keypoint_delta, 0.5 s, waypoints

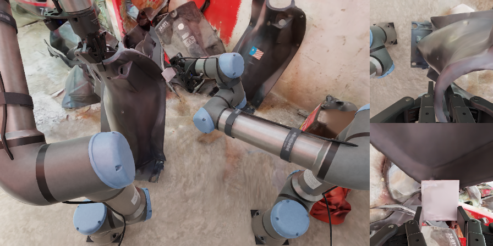R -35 577 660, -64 56 53, -52 -82 24, 49. L -256 449 530, 11 98 -16, 8 15 98, 17. Camera 980, 2 82 57, 100 -3 0

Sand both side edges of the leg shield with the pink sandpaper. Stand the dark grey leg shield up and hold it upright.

R497506501491488503503505496 L500500500499498484501503516
